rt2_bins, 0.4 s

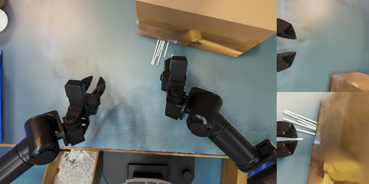R 471 -89 40, 69 -4 -72, -5 -100 0, 4. L 388 203 79, 69 -5 -72, -8 -100 0, 29. Camera 298 -3 871, 5 5 -100, 2 -100 -5

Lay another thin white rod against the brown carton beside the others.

0 147 132 121 128 128 102 255 128 128 128 128 128 128 172
